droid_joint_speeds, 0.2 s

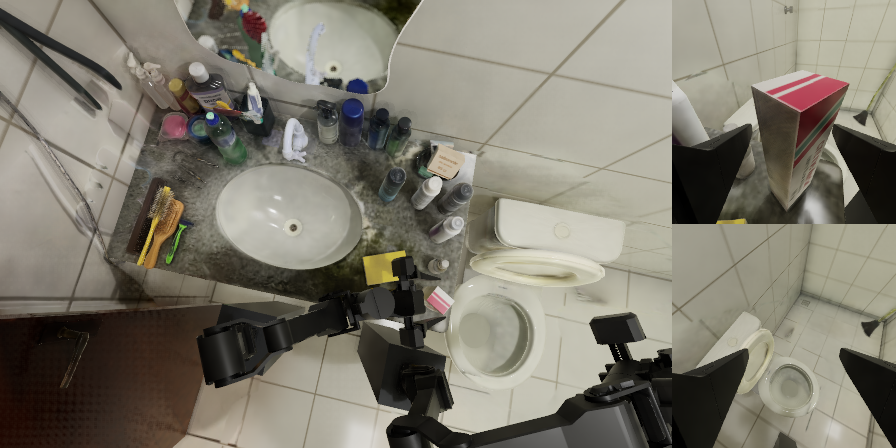R joints -63 68 74 -47 0 -1, 158 -513 280, 35 -67 -66, -88 -47 1, 86. L joints -61 100 36 49 11 4, 194 -206 114, 30 -92 -25, -95 -30 -1, 77. Camera 148 9 927, 19 4 -98, 22 -98 0

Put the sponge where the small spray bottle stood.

[0.00, 0.00, 0.00, 0.00, 0.00, 0.00, 0.00, 0.00, 0.00, 0.00, 0.00, 0.00, 0.00, 0.11]
